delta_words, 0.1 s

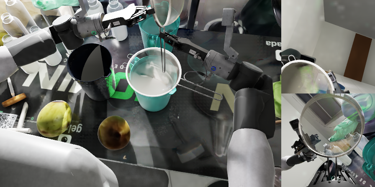R 40 578 458, -83 -3 55, 37 71 60, 20. L 2 489 474, 96 -27 0, -10 -35 -93, 6. Camera 864, -5 90 42, 100 6 0

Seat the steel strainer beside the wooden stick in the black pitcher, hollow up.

R right 0 close 20 L down 2 near 1 close 6
